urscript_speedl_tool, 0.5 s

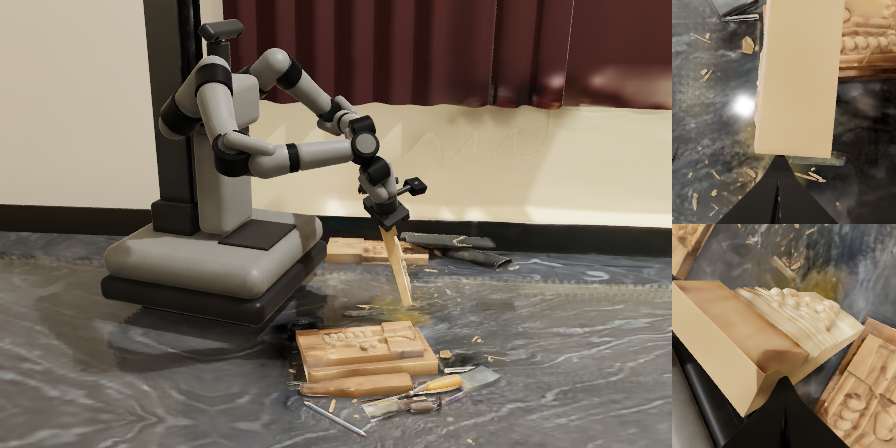R 127 598 1608, 13 82 56, 57 40 -72, 0. L 125 611 1731, 18 83 -53, -98 12 -15, 0. Camera 905, 0 34 94, 100 0 0

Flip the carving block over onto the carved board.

speedl(in_tool([-0.206, -0.008, -0.098, 0.05, -0.02, 0.12]), a=5) # right
rq_move(255) # right
speedl(in_tool([0.102, 0.184, 0.051, -0.03, 0.20, 0.42]), a=5) # left
rq_move(255) # left
